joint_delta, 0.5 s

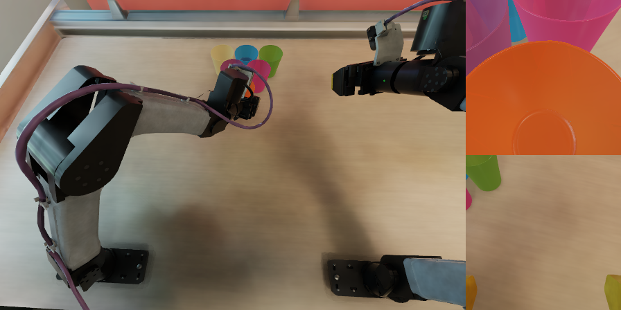R joints 1 90 64 -17 -10 -10, 439 -271 179, 72 19 -67, 26 -97 0, 80. L joints -37 128 76 17 -14 -10, 483 -1 45, 78 -28 -56, -34 -94 -1, 68. Camera 53 -2 549, 41 4 -91, 4 -100 -2

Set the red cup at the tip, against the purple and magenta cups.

R500500500501500500499 L502521528506505505497
